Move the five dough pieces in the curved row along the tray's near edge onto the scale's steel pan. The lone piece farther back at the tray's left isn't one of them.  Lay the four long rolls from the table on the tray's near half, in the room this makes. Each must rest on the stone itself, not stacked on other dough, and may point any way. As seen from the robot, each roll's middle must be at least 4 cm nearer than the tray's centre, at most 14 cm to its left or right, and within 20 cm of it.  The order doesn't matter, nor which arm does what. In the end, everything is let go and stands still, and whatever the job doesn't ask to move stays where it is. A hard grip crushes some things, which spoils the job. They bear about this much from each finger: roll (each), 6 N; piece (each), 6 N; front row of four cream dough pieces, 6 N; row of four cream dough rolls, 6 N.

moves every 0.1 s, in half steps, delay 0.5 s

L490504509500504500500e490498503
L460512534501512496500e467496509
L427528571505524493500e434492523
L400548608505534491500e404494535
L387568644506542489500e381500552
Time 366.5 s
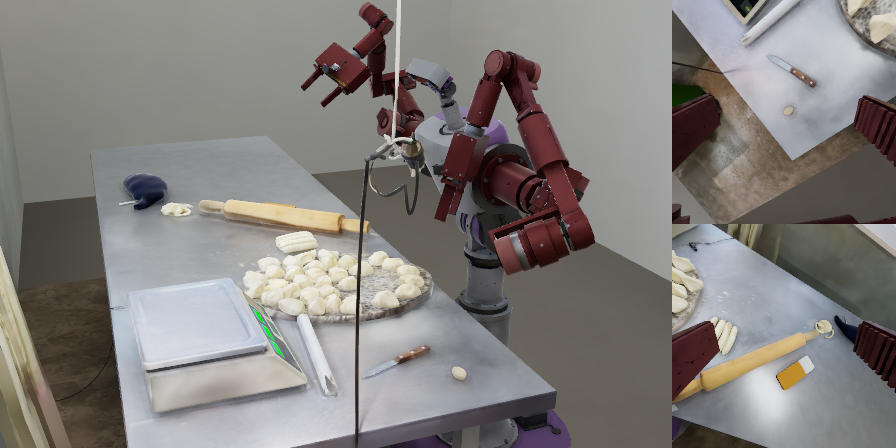C520 R478603815429563471439465571092e535610909 L551624606472595491533519592092e592612552

L388590676508550490500e365510570
L400612702510558491500e361526587
L421626725512562492500e360540606
L453632736515562495500e371552619
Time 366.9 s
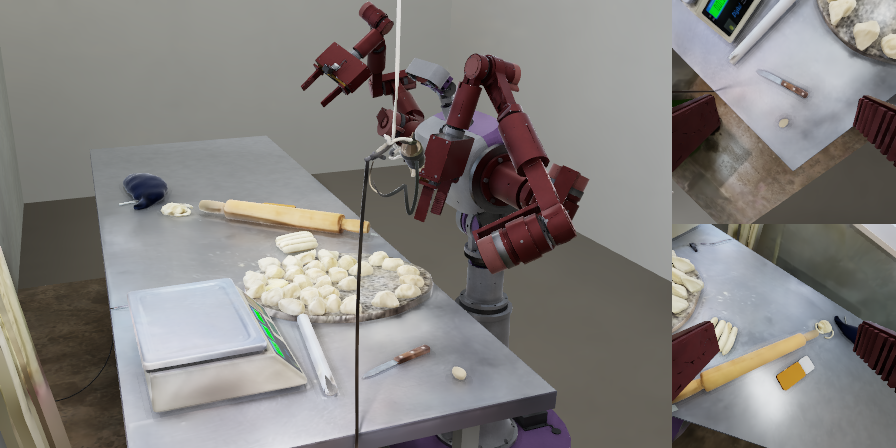C520 R478602815428563470439465571092e535610909 L540628617474596495546517587092e582612556

L488632739516562497500e387558627
L520620727516558497500e405560629
L542602703517552500500e430560621
L551582668516544502500e451552603
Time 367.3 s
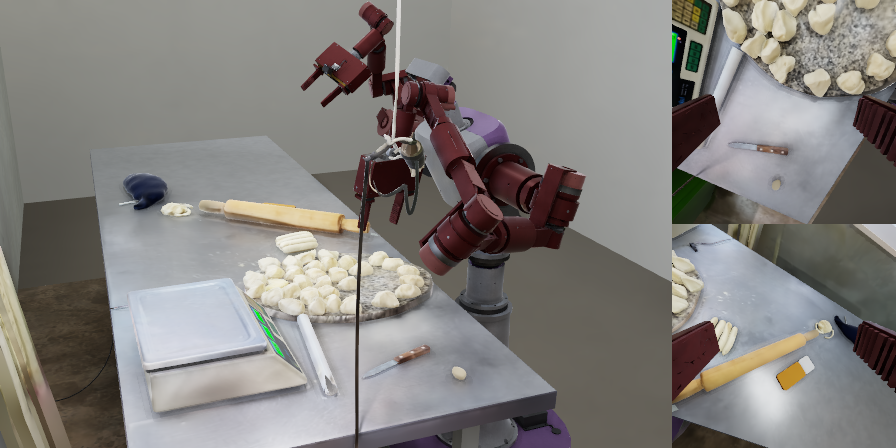C520 R478603815429563470439465571092e535610909 L517648657482598511578508563092e555614572

L548556624513534500500e469538578
L532532574506520500500e482522549
L507512526504506501500e494510515
L497502503
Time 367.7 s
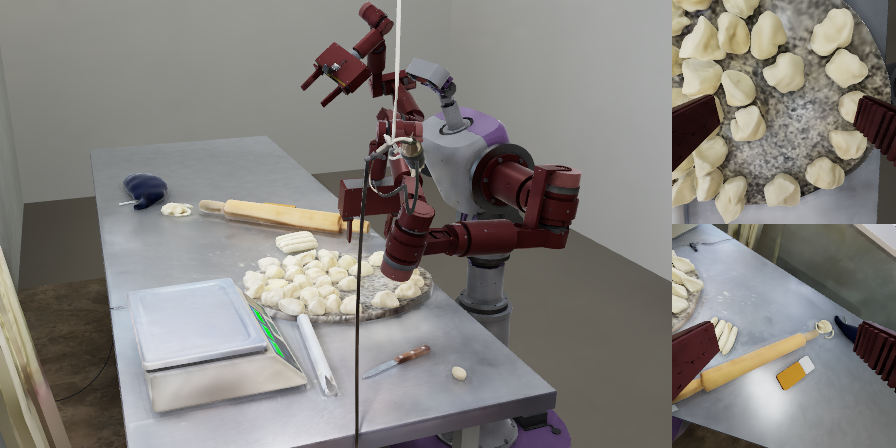C520 R478603815429563470439465571092e535610909 L517675707493596529597500523092e532625597

L494500498
L496502499
L496502499
L496500500
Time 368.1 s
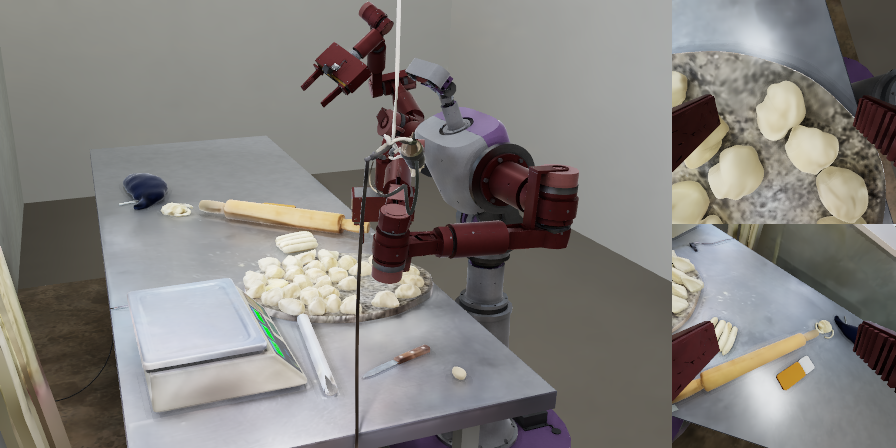C520 R478603815429563470439465571092e535610909 L526685730500593537600500502092e525633613

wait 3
L499510497500500500476
L497520497500500500476
L495524496500500500492
L495524496
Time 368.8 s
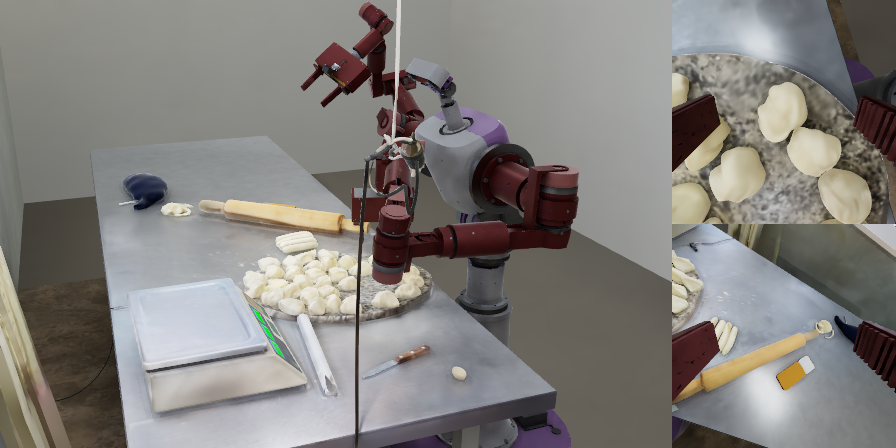C520 R478603815429563470439465571092e535610909 L526685730499593537600500502092e525633613

L498524499
L499524504
L498524506e499526508
L500522506e500528511
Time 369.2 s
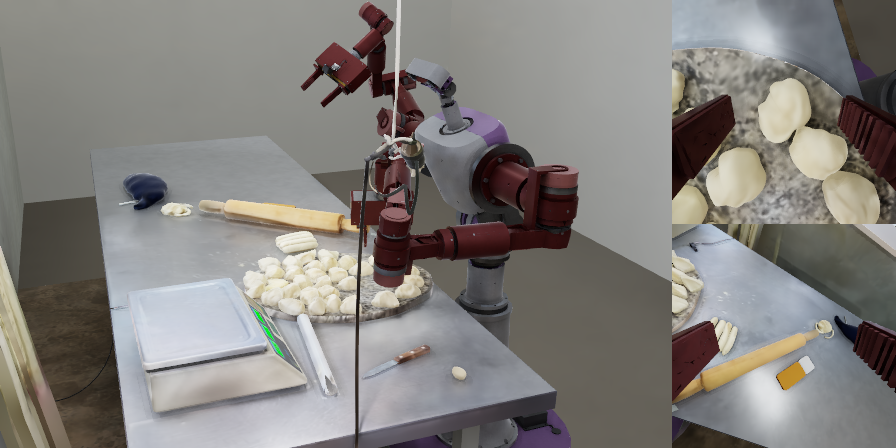C520 R478603815429563470439465571092e535610909 L525688729499593537600500502070e526635612

L501522509
L500522511
L500516506
L500510504
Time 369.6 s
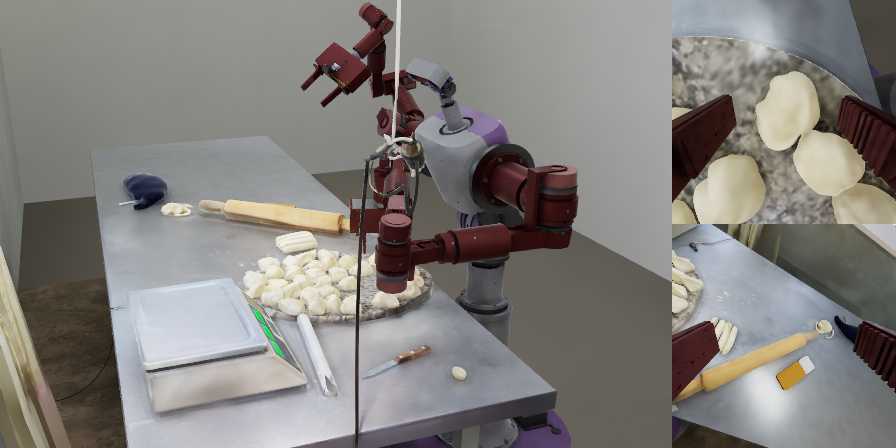C520 R478603815429563470439465571092e535610909 L524693729499593537600500502069e526638612

L501506503500500500482
L500502500500500500482
L500500500500500500494
hold
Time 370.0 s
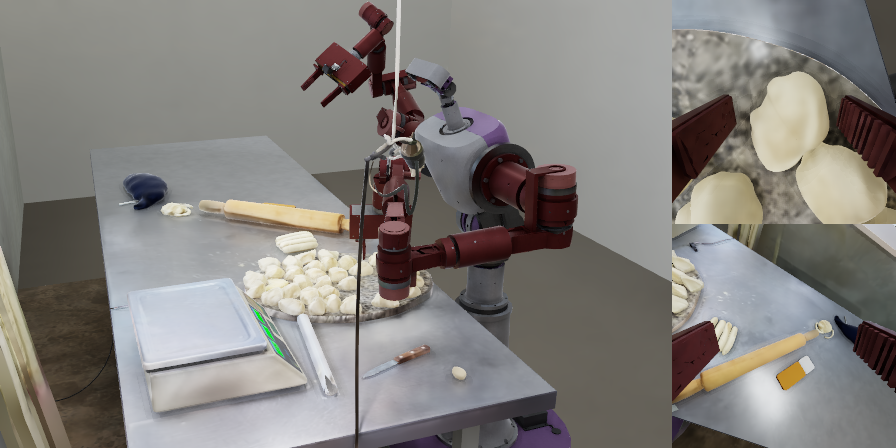C520 R478603815429563470439465571092e535610909 L524697731499593537600500501069e526642613

hold
hold
L500494500
L500488500
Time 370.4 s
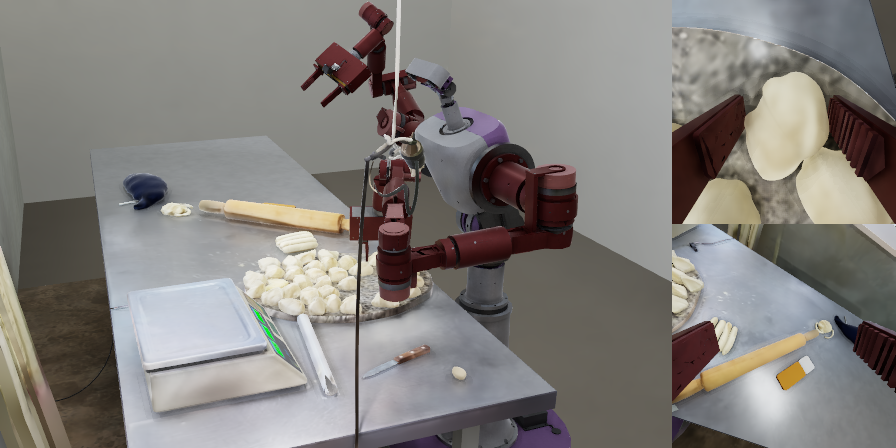C520 R478603815429563470439465571092e535610909 L524698731499593537600500501054e526642613

L500482500e498504506
L499478502e497504508
L499476502
L500476500
L500476500
L500476500
L500478500
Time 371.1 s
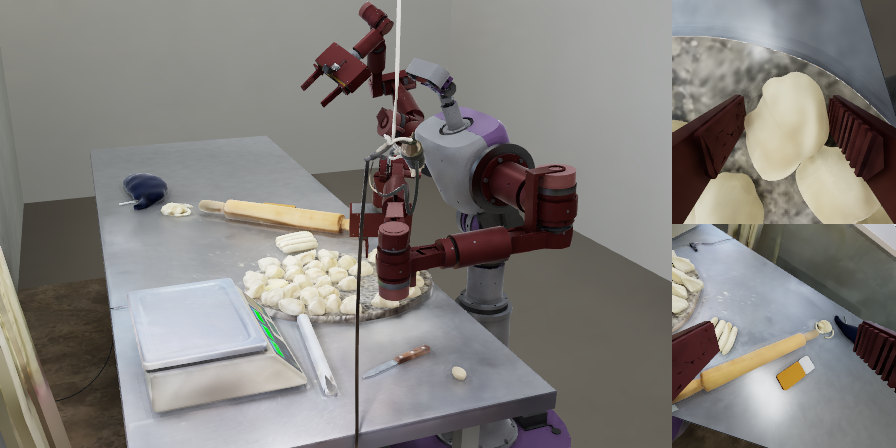C520 R478603815429563470439465571092e535610909 L524696731499593537600501501054e526642614

L500478500
L499486502
L499496502
hold
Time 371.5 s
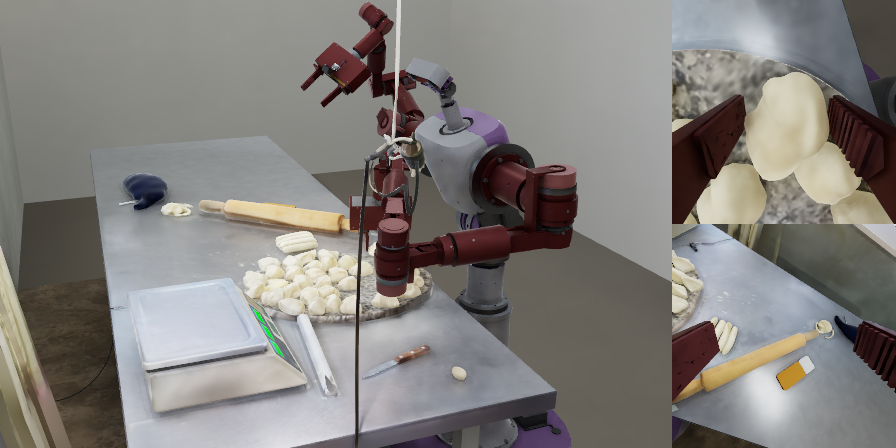C520 R478603815429563470439465571092e535610909 L524691731499593538600500501054e525641615

hold
L486496497500498500500e501500498
L448488489501488503500e503498492
L398478477502476505500e504498482
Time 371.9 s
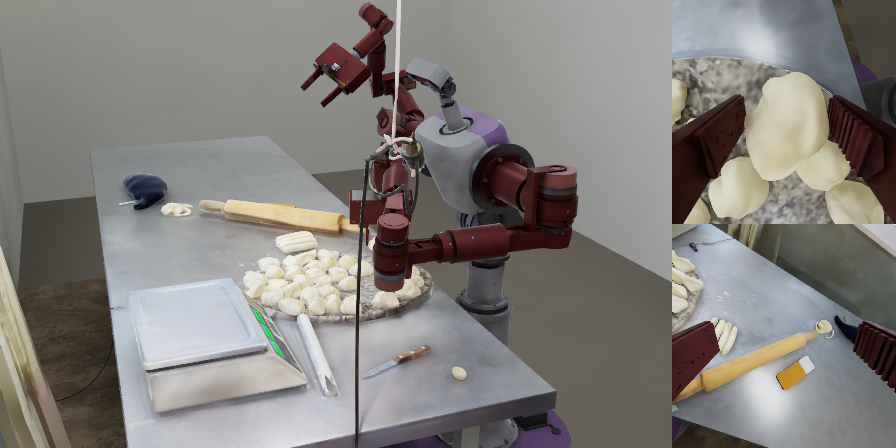C520 R478603815429563470439465571092e535610909 L524687732499593538600500501054e525638615

L350466455504466506500e507498475
L316458428504456508500e510496467
L294452394504448508500e513494464
L287448355504444508500e515496459
L290450313504440508500e519496456
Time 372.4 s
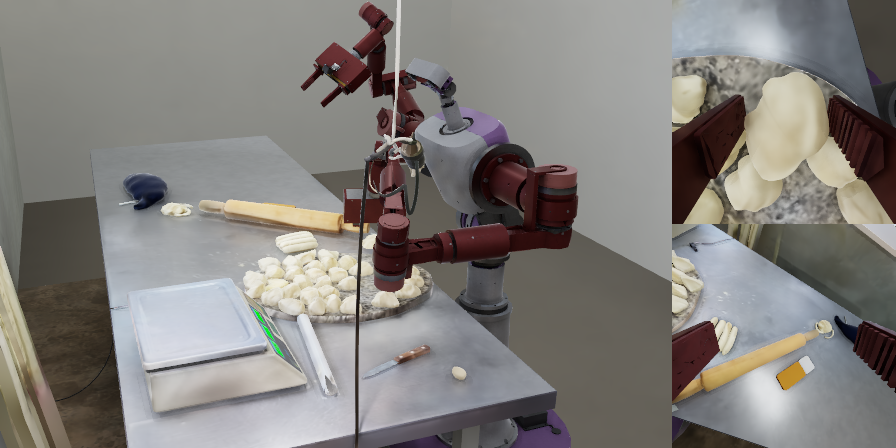C520 R478603815429563470439465571092e535610909 L517685730496592538600501508054e525638614

L307456277503436503500e521496454
L334464247502434501500e521494454
L369474232503436499500e522494457
L406486224502438494500e523496460
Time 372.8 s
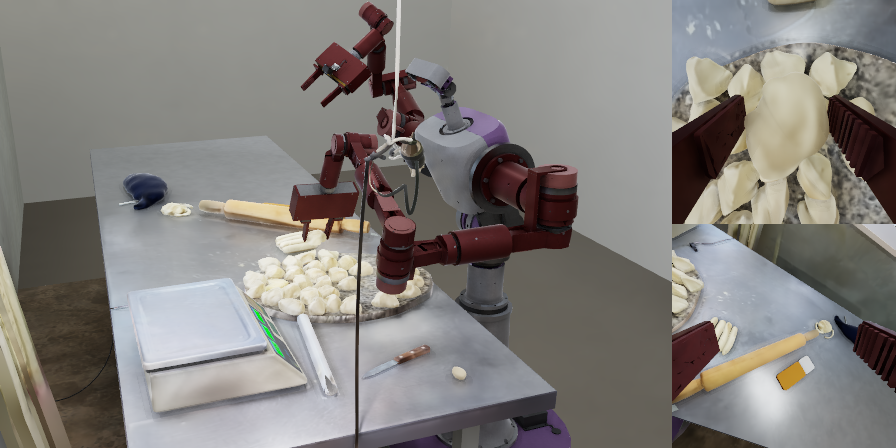C520 R478603815429563470439465571092e535610909 L476676712478591536591506541054e528638607

L445498234503442492500e523494462
L475508256505448491500e522496463
L501514289505456491500e520498469
L514514330503464492500e518498475
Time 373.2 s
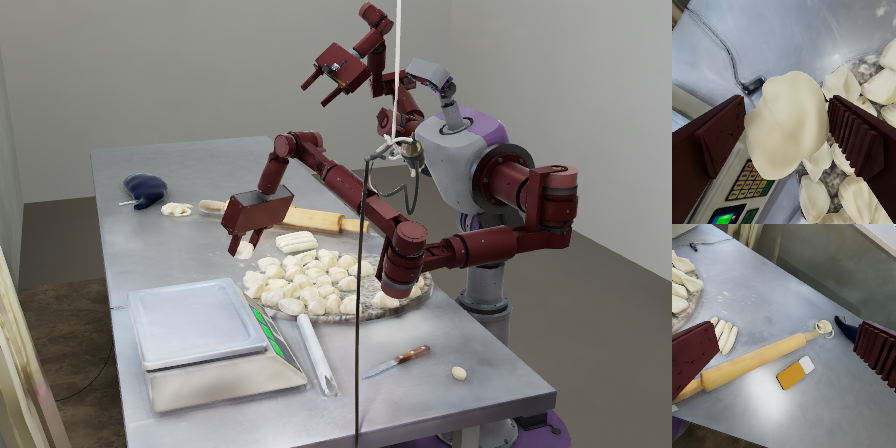C520 R478603815429563470439465571092e535610909 L436667663461589523561507579054e532637597

L519514375502474494500e513498483
L513510430501486496500e506500489
L505504476501494498500e501498498
hold
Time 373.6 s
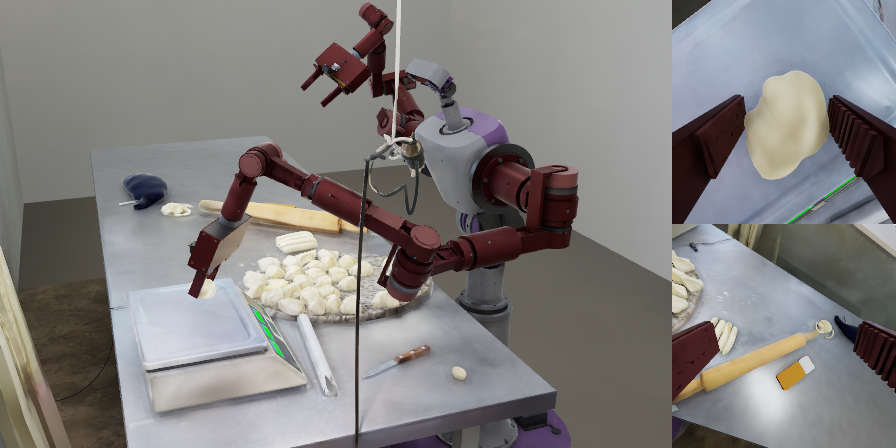C520 R478603815429563470439465571092e535610909 L425667608460591508524502597054e537636589

hold
hold
hold
L500510500
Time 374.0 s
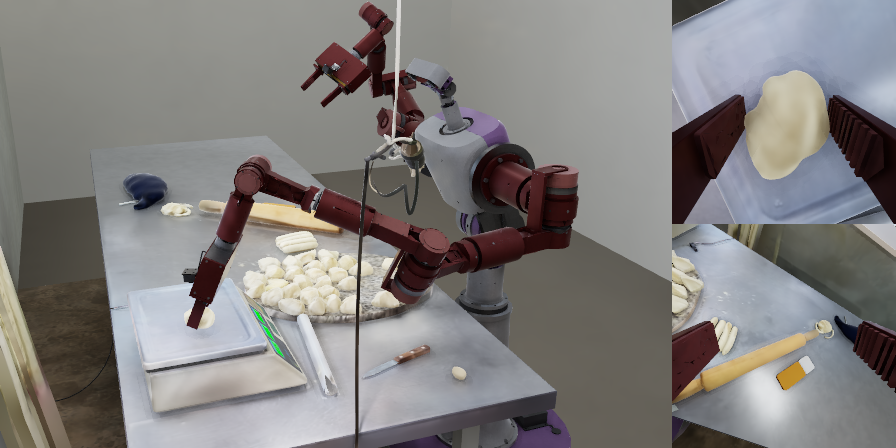C520 R478603815429563470439465571092e535610909 L428670585463593503508500600054e539636586

L500520500
L500524500
L500526500
L500520500
L501512498
L501506498500500500511
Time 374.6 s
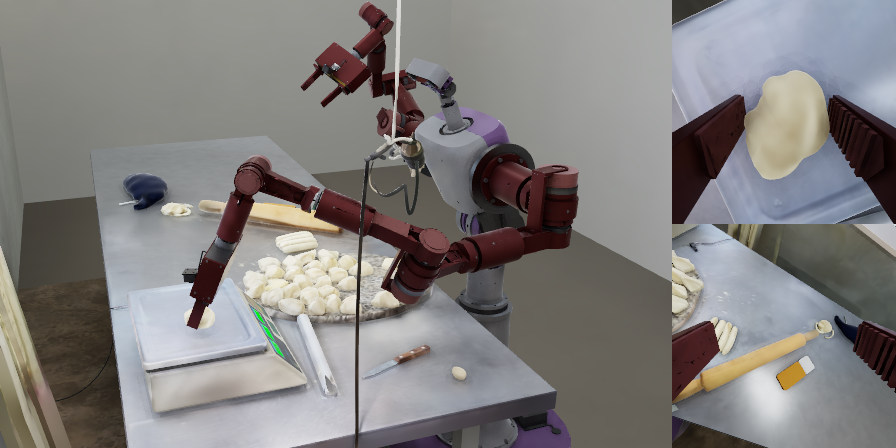C520 R478603815429563470439465571092e535610909 L428670585462593503508500600054e539636586

L500502500500500500511
hold
hold
hold
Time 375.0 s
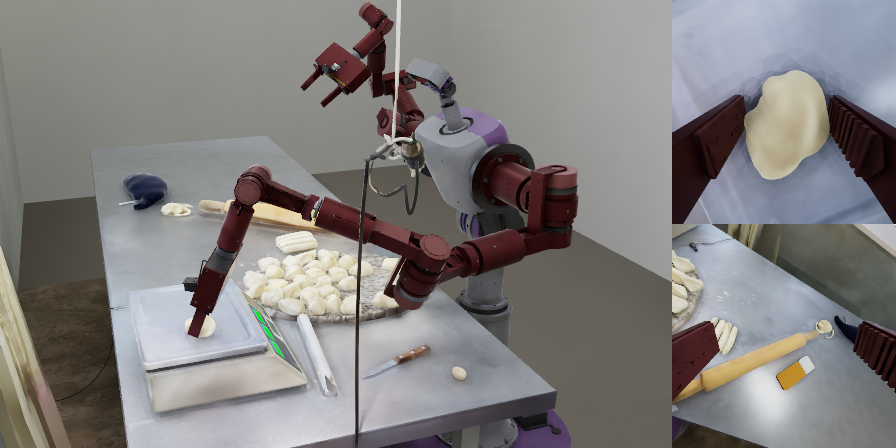C520 R478603815429563470439465571092e535610909 L428675585463593503508500600054e540639585

hold
L500494500
L500486500
L500480500
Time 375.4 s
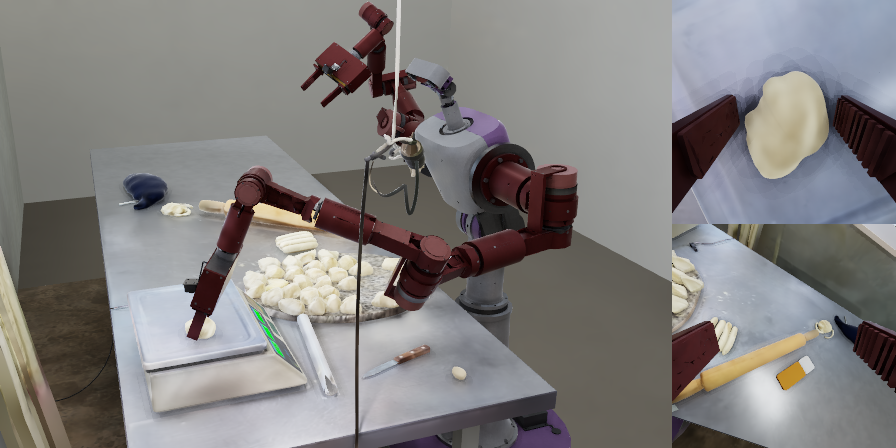C520 R478603815429563470439465571092e535610909 L428675585463593503508500600064e540639585

L500478500
L500478500
L500476500
L500476500
L499478502
L499478502500500500515
L500476500500500500515
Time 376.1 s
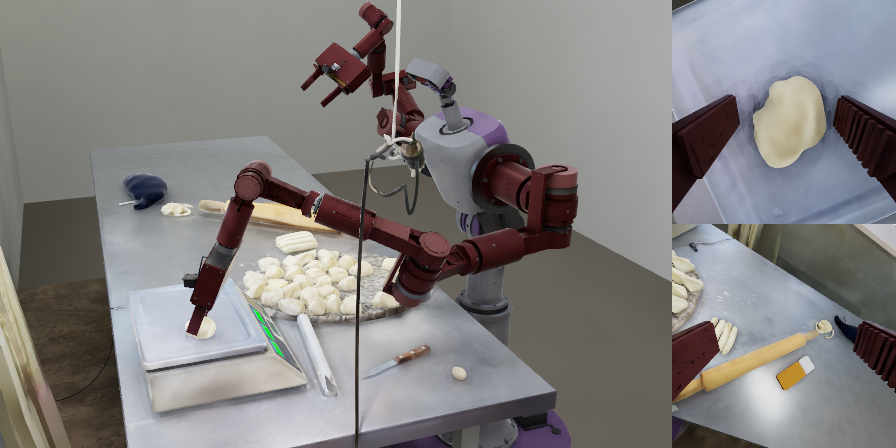C520 R478603815429563470439465571092e535610909 L428672585462593503507500600064e540637585

L500486500
L497496501
hold
hold
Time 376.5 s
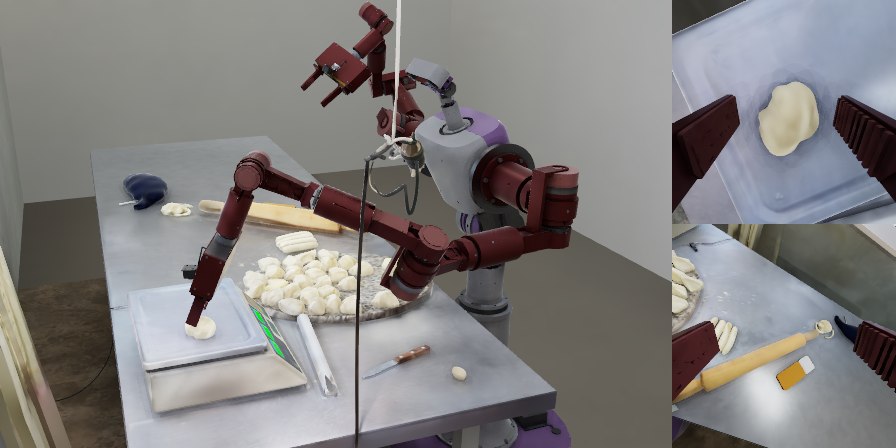C520 R478603815429563470439465571092e535610909 L428667585463593503507500600070e539634586

hold
hold
L500500511500504500500e500502500
L497500537499510502500e499504504
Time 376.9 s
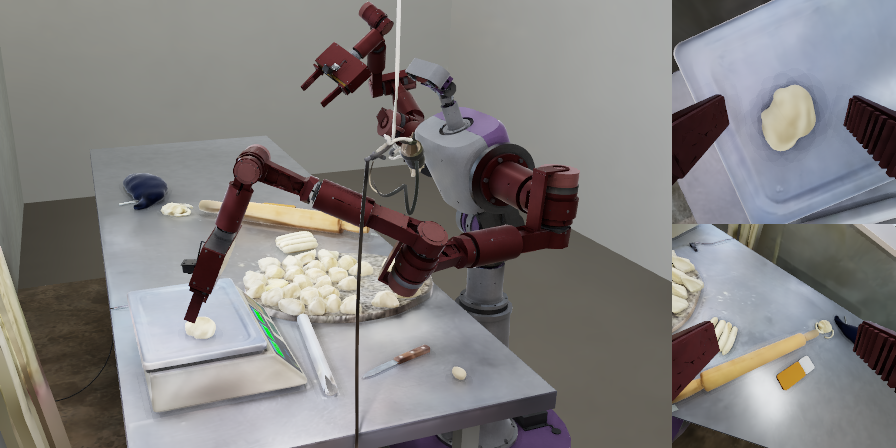C520 R478603815429563470439465571092e535610909 L428665585463593503507500600079e538632587

L496502575497516501500e495510509
L496506614497526501500e491512514
L503510646497534501500e490518515
L519514673497540501500e489522519
L537518695499546502500e490526522
L560524708499550502500e489530524
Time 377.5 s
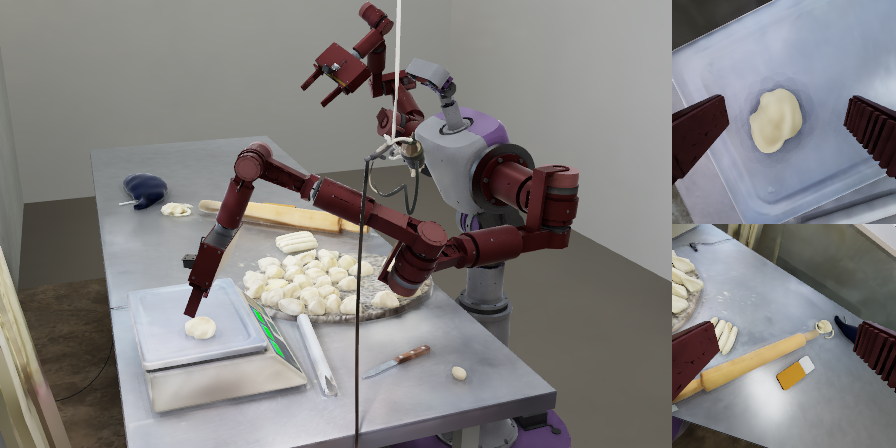C520 R478603815429563470439465571092e535610909 L427664590462592504512501599079e538633587

L587530720497554501500e488532527
L614532717498556499500e487530529
L638534709499558497500e489530530
L661538692499560497500e489532530
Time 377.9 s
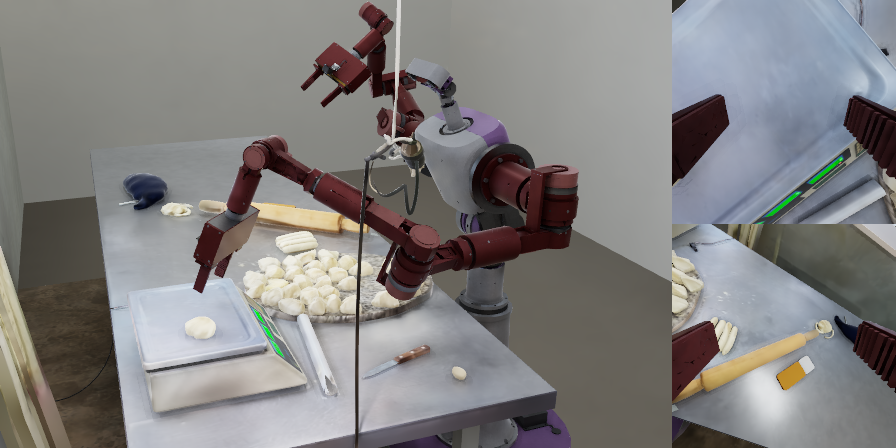C520 R478603815429563470439465571092e535610909 L430666624463592513538503592079e536636591

L680536671501560498500e491534529
L688534644501556496500e493532530
L691530618500554496500e493528530
L683526589499550497500e494526528
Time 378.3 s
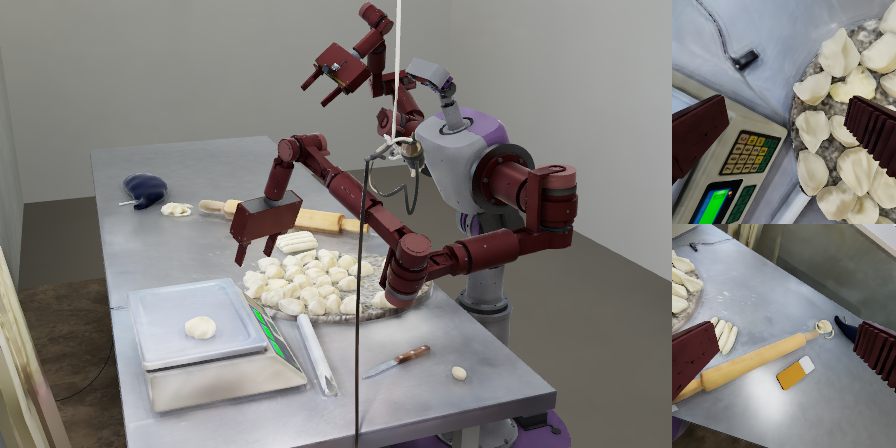C520 R478603815429563470439465571092e535610909 L451672670470592525572504569079e533643597

L668524564501544498500e498524523
L648520544501538498500e498520518
L620514527501530498500e498516516
L588510516501522498500e500512511
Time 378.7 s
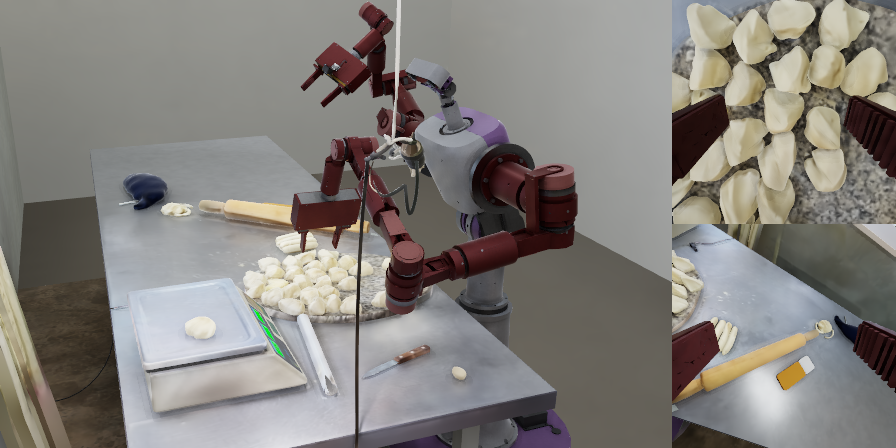C520 R478603815429563470439465571092e535610909 L489679705486593535595502532079e531649603

L551506506501512498500e500508506
L518502502e499504502
hold
hold
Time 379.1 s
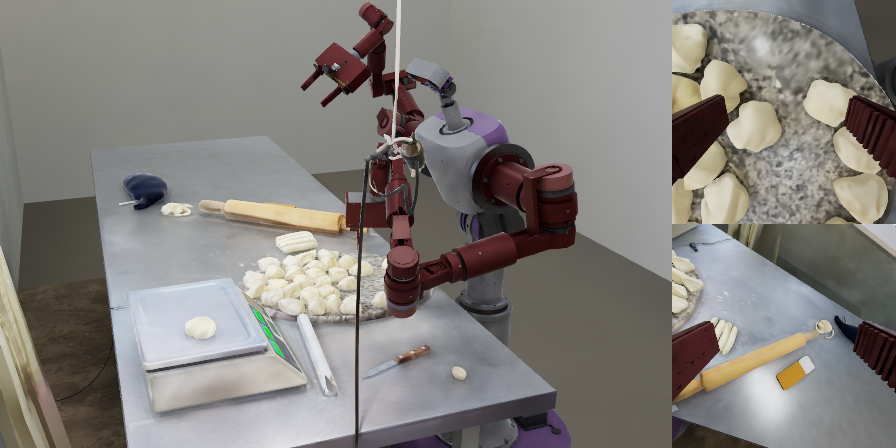C520 R478603815429563470439465571092e535610909 L524684717499593537600501501079e530654608

hold
hold
L499510497500496500493
L500518494500492500493
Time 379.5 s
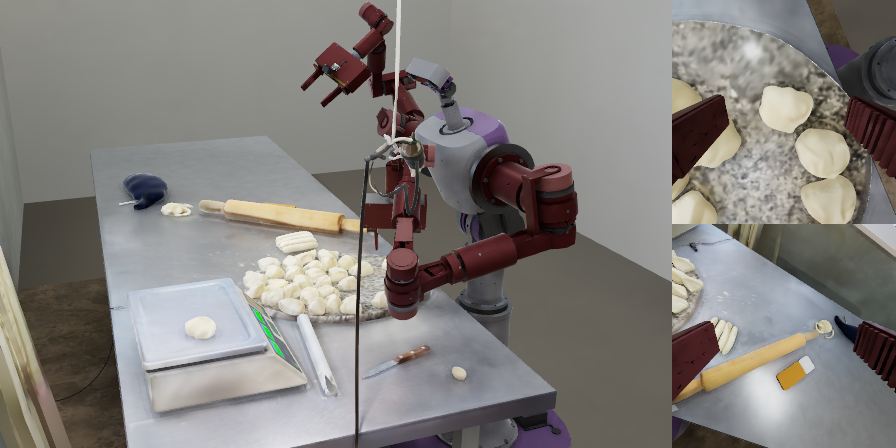C520 R478603815429563470439465571092e535610909 L533686718503593537600500493079e530656609

L500522494500492500500
L500524496500492500500
L501524498500490500500
L501522503500490500500e510532508
L500522504e508534514
L501522509
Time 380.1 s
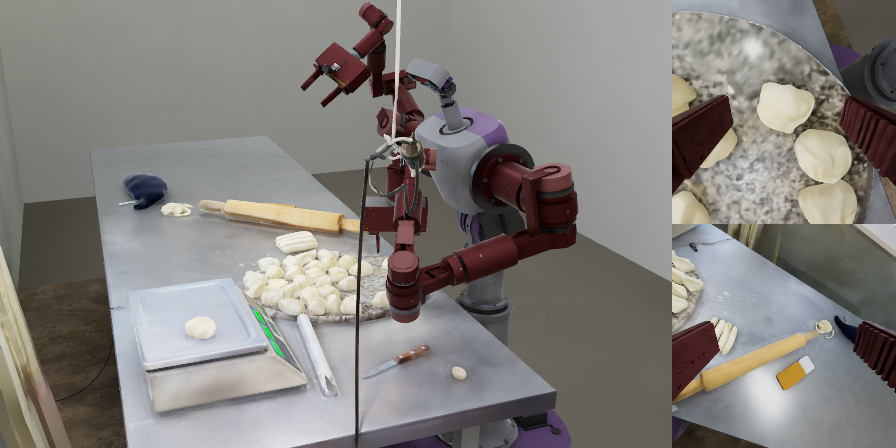C520 R478603815429563470439465571092e535610909 L534688718501593537600500496074e531657609

L501522509
L501522509
L500516506
L500510504e506524513
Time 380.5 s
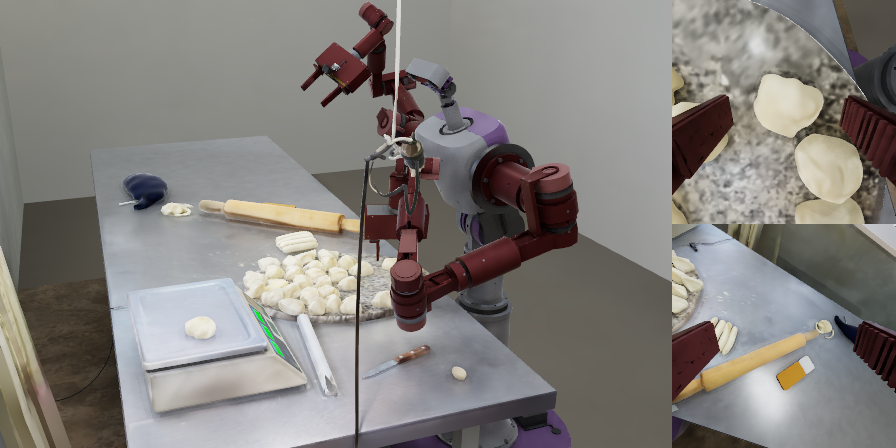C520 R478603815429563470439465571092e535610909 L533693718499593537600500503073e533662608

L501506503500500500481e505520510
L501502503500500500481
L500500500500502500494
hold
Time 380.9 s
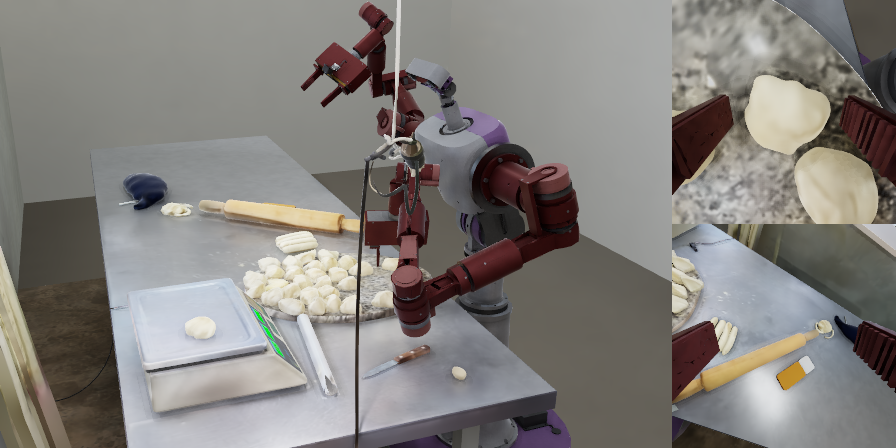C520 R478603815429563470439465571092e535610909 L533697719499593537600500504073e534665609

hold
hold
L500494500
L500488500
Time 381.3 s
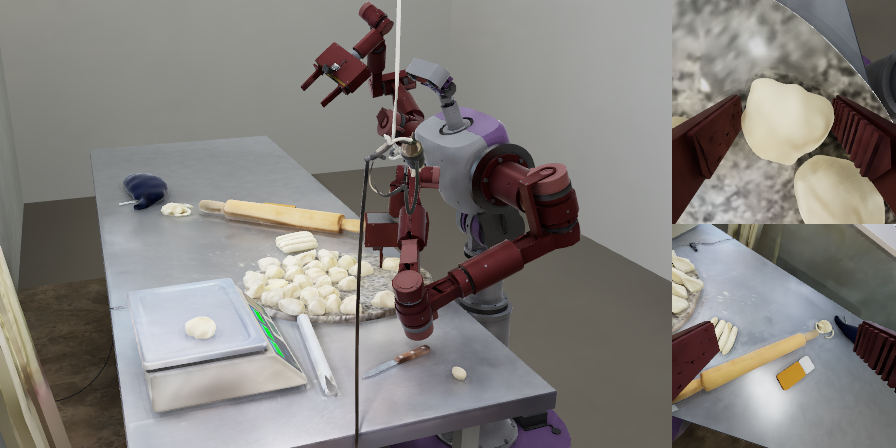C520 R478603815429563470439465571092e535610909 L534699720499593537600500503058e535668610

L500482500
L498476499
L498476499e496504516
L500476500e496506518
L501476503
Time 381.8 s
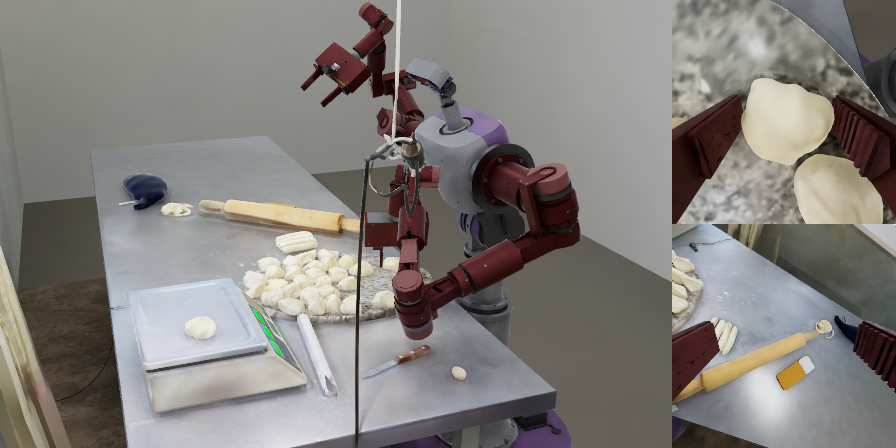C520 R478603815429563470439465571092e535610909 L534698720499593538600500503057e535668611

L499478502
L500478500
L500476500
L499486502
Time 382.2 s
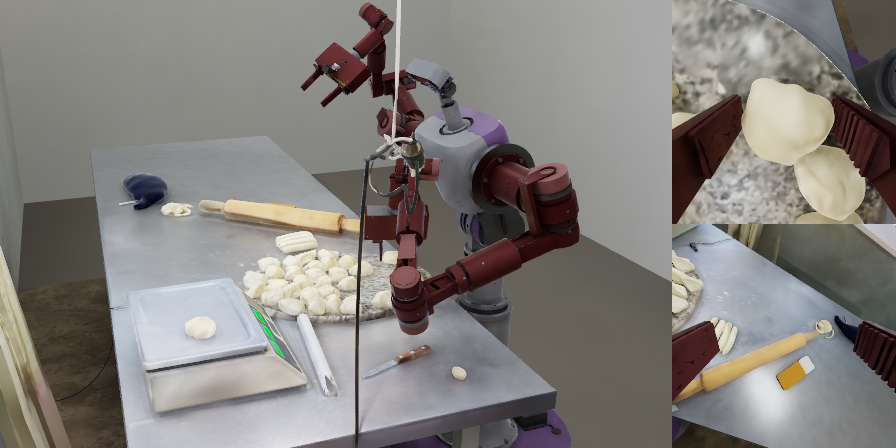C520 R478603815429563470439465571092e535610909 L533693720499593537600500503057e533666612

L500496500e500506506
hold
hold
hold
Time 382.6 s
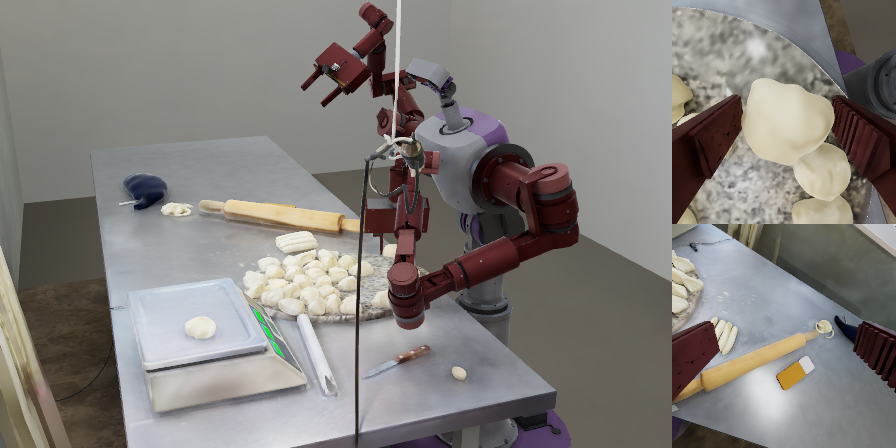C520 R478603815429563470439465571092e535610909 L534688720499593538600500503057e532665614

hold
L489498500500496500500e499498502
L458494497499490502500e498494499
L417486493501482503500e498488495
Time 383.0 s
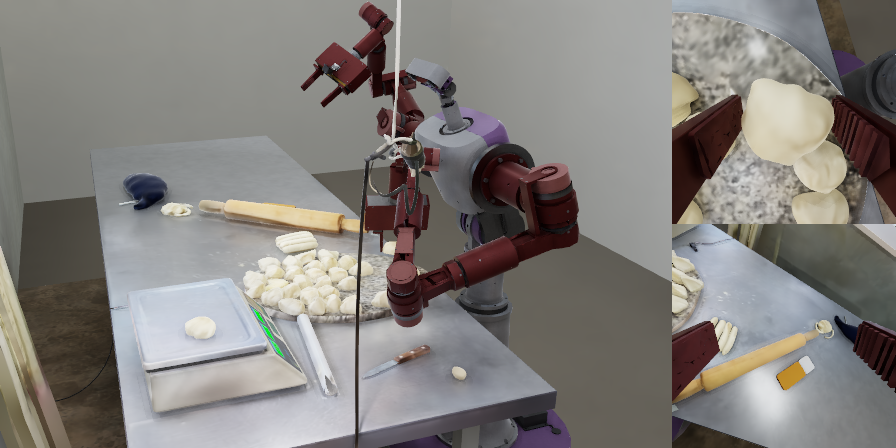C520 R478603815429563470439465571092e535610909 L534687720499593537600500503057e531664615

L378478483501474503500e497484490
L350472468500466504500e495480490
L327470449502460505500e495476485
L314466427503456503500e495472483
L308464401501452503500e495470485
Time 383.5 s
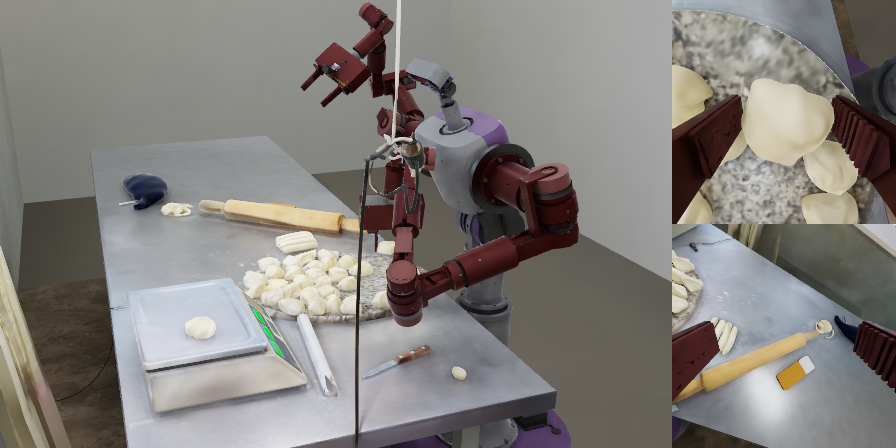C520 R478603815429563470439465571092e535610909 L527686720497593537600500508057e531664615

L311464377501450503500e495468485
L324466358502450501500e495468483
L346470345500452500500e497466486
L366476337501454498500e497468486
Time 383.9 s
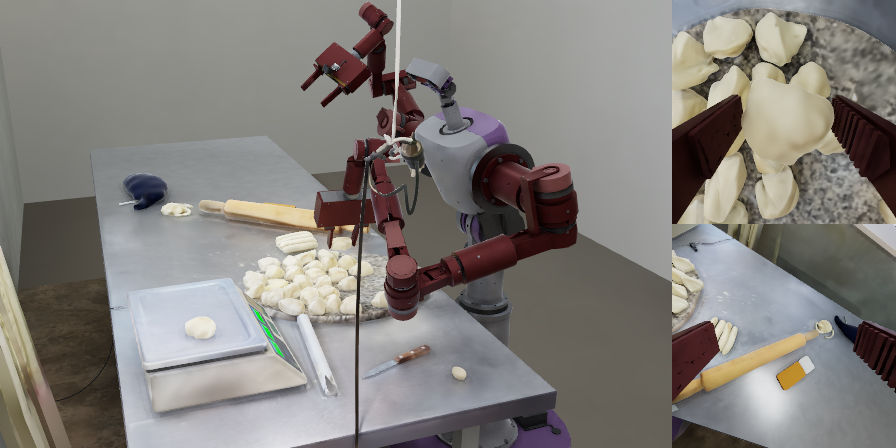C520 R478603815429563470439465571092e535610909 L493680711484592536594503534057e530659612

L391482338501458496500e499470487
L418488348500462496500e498472489
L439496364500468496500e500476489
L458500389501474496500e499482491
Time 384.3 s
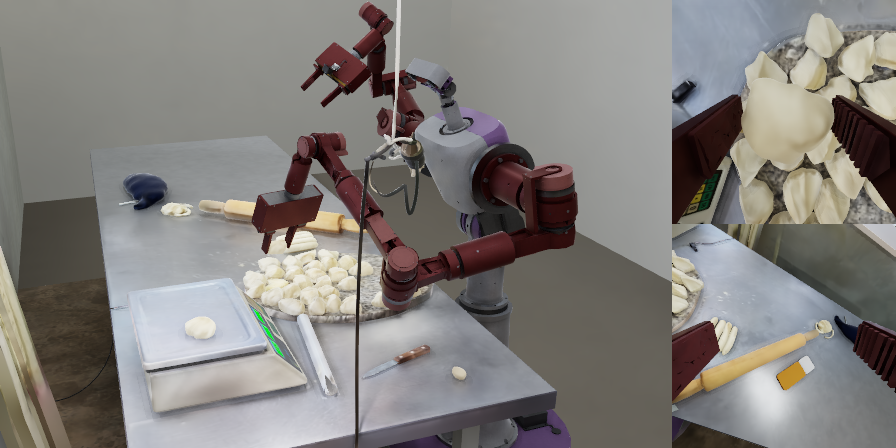C520 R478603815429563470439465571092e535610909 L454673684471592528575503566057e529653609

L475500418501480496500e500488494
L488500453501490498500e499492497
L495500483e500496500
hold
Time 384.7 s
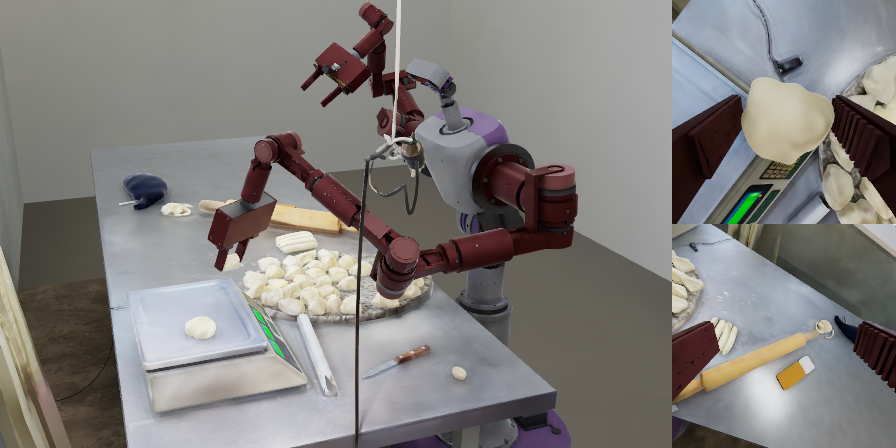C520 R478603815429563470439465571092e535610909 L432670651466592519552501586057e529647606

hold
hold
hold
L500512500
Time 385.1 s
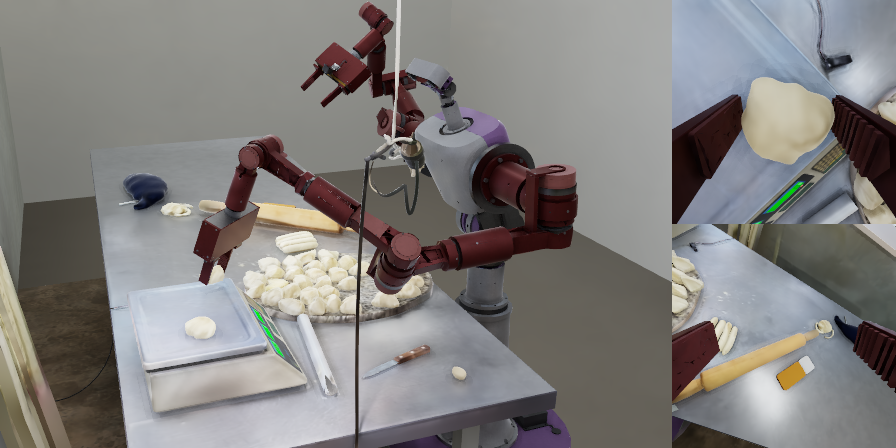C520 R478603815429563470439465571092e535610909 L427670636466593515541500591057e529644605

L500522500
L500524500
L500524500
L502520501
L500512500
L500506500500500500510
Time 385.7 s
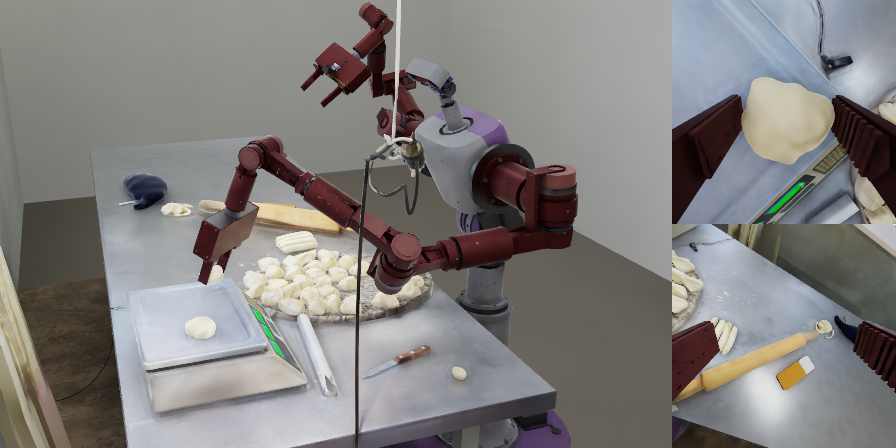C520 R478603815429563470439465571092e535610909 L427670636466593516541500591057e529645605

L500502500500500500510
hold
hold
hold
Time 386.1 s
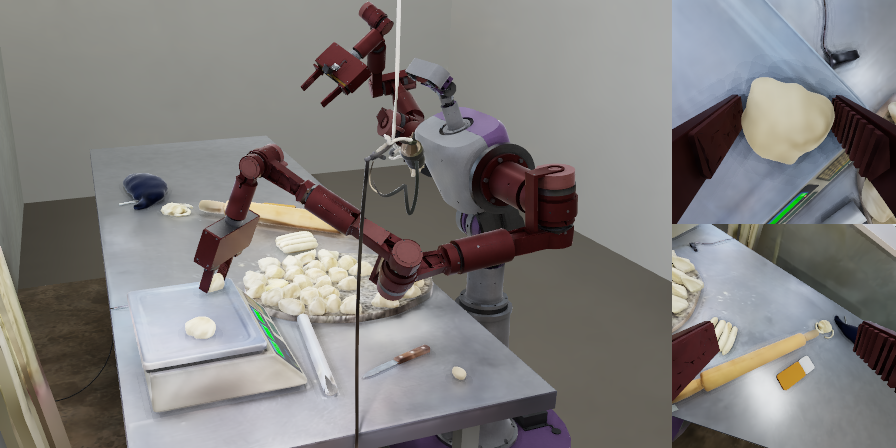C520 R478603815429563470439465571092e535610909 L427675636466593516542500591057e530648604

hold
L500492500
L500486500
L500484500
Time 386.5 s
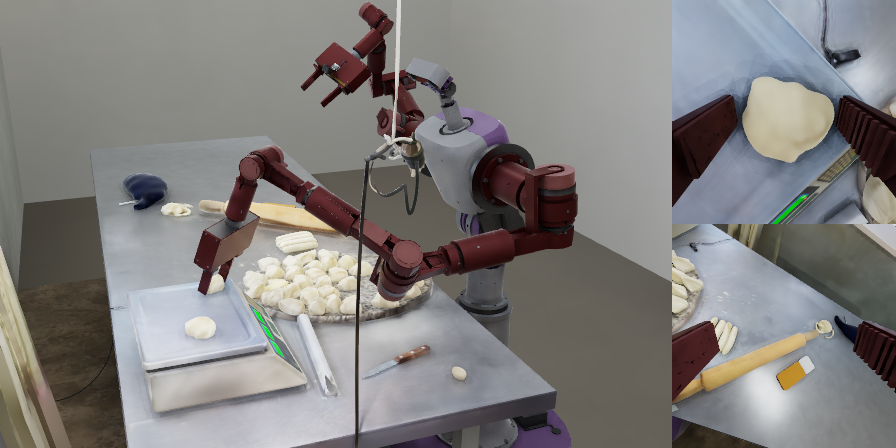C520 R478603815429563470439465571092e535610909 L427675636466593516541500591067e530648604

L500478500
L500476500
L500476500
L500478500
L500478500
L500478500500500500513
L500478500500500500513
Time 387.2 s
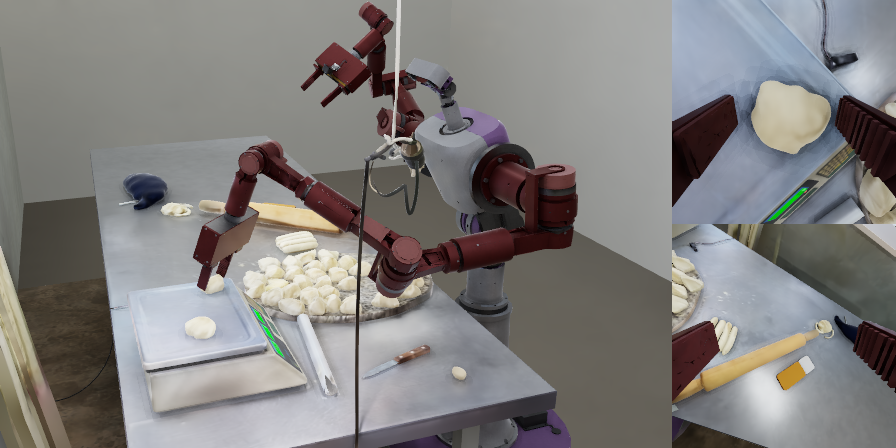C520 R478603815429563470439465571092e535610909 L427672636465593515541500591067e529646604

L500486500
L500496500
hold
hold
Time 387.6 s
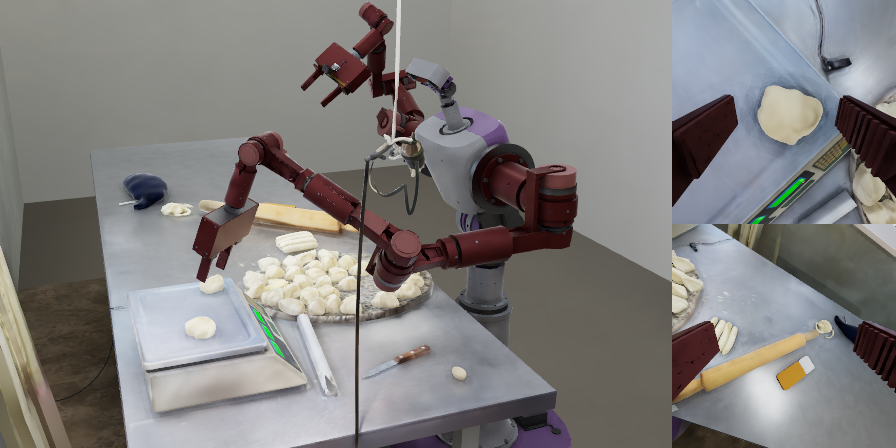C520 R478603815429563470439465571092e535610909 L427667636466593515541500591072e529643605

L502498507500504500500e500498500
L511490521499516504500e503498492
L523484541495532507500e508498484
L540482560493546508500e510496478
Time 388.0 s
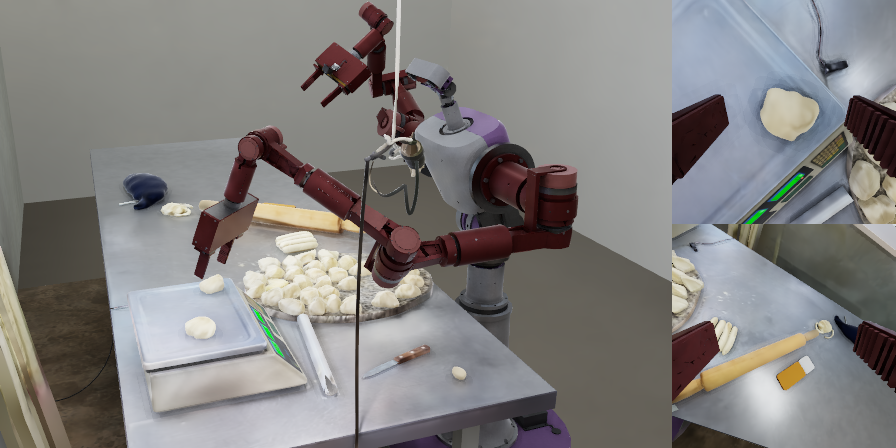C520 R478603815429563470439465571092e535610909 L427665635465593515541500591080e528641605

L558484573493556508500e515496471
L579492585490568509500e517498466
L603506589488576508500e521498461
L630520593488584504500e523496460
L653534589487588501500e526496458
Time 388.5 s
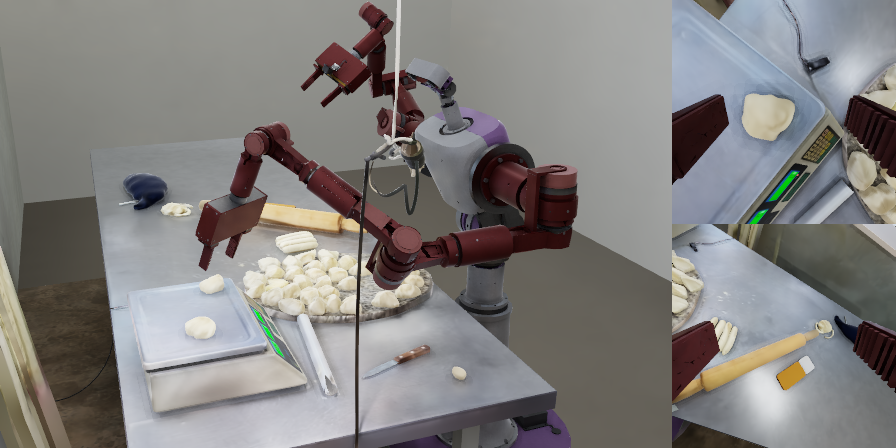C520 R478603815429563470439465571092e535610909 L431662643466592520557504582080e529640603

L672548577488590498500e526496458
L687558559491588495500e529498457
L694562540493584491500e530498460
L697560522494580487500e528498465
